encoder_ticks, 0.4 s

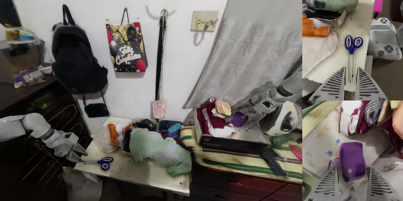R joints 9 -65 -49 -45 -29 59 59, 599 -528 254, 35 13 -93, 75 56 36, 93. L joints -2 72 85 -60 -18 -23 -61, 436 427 68, 3 -38 -92, -100 -1 -3, 33. Base. Camera 55 27 766, 81 0 -59, 0 -100 0
2152,1310,1490,1539,1717,2718,2720,93,2030,2867,3011,1361,1839,1781,1356,33,0,0,2048

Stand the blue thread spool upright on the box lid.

2151,1278,1502,1499,1766,2716,2768,95,2030,2867,3011,1361,1839,1781,1356,35,0,0,2048
